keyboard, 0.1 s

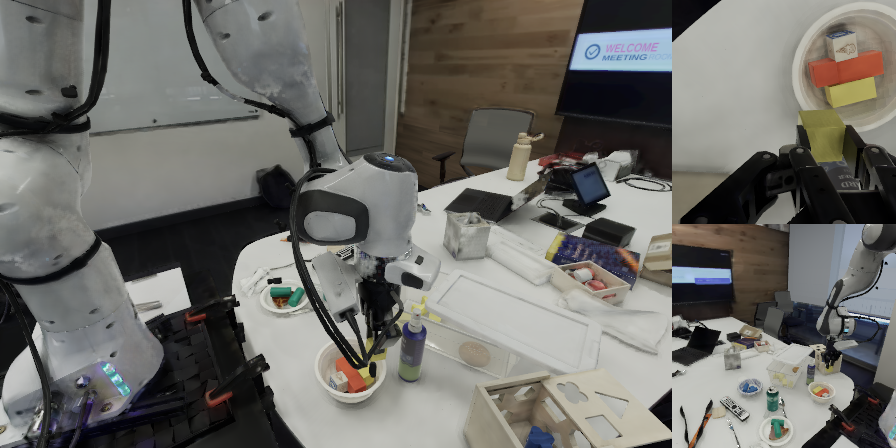R 64 468 435, -2 100 2, -27 -2 96, 30. Camera 652, -1 46 89, 100 2 0

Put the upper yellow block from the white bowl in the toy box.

> d25 r3 s11 i2 e7 j1 x29
